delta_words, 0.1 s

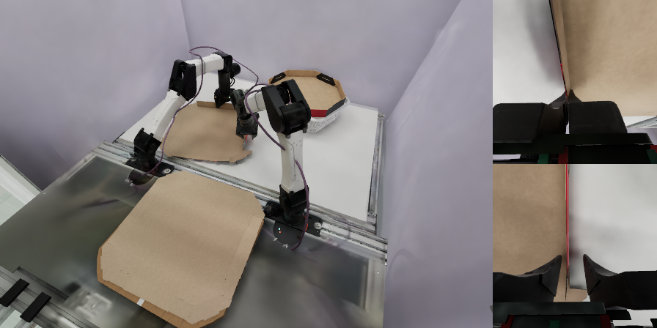R 8 707 806, 9 83 55, 99 -3 -12, 40. L -143 720 1056, -2 100 -3, -15 -3 -99, 1. Camera 735, 0 74 67, 100 0 0

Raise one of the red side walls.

R left 2 up 22 near 5 tipleft 1 open 8 L close 1
